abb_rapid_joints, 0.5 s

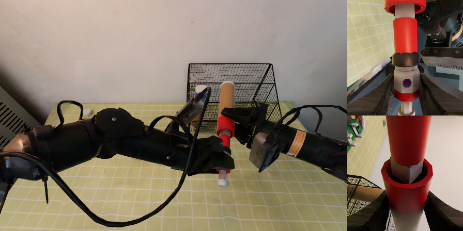R joints 4 65 -26 -68 -49 -46, 276 -108 263, 63 76 -16, 4 17 98, 41. L joints -48 79 -54 -75 41 11, 152 -68 263, -4 -88 -47, -16 -46 87, 27. Camera 20 22 548, 69 2 -73, 1 -100 -2
T_ROB_R: MoveAbsJ [3.5,65.0,-26.1,-68.2,-49.0,-45.8], vmax, fine, tool0;
T_ROB_R: g_MoveTo 40.9;
T_ROB_L: MoveAbsJ [-48.2,79.3,-53.8,-74.8,41.4,11.4], vmax, fine, tool0;
T_ROB_L: g_MoveTo 27.0;

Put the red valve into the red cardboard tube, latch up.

T_ROB_R: g_MoveTo 0.0;
T_ROB_L: MoveAbsJ [-45.4,83.6,-58.2,-74.5,43.0,13.1], vmax, fine, tool0;
T_ROB_L: g_MoveTo 23.4;
